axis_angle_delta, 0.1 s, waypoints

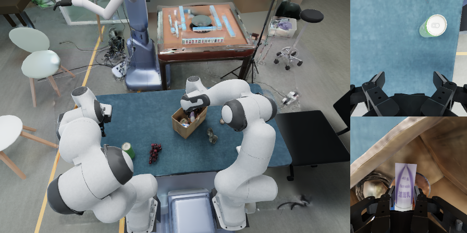R 549 -93 79, -12 -2 -99, 12 -99 1, 32. L 374 440 249, 0 0 -100, -100 -4 0, 85. Camera -181 38 1169, 56 -1 -83, -5 -100 -2

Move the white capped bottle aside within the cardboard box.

right position: -0.6 -0.3 -0.1; rotation: 0.03 1.00 -0.06 0.7; gripper: 0.0
left position: -0.1 -0.1 0.0; rotation: 0.88 -0.13 -0.45 0.4; gripper: 8.5
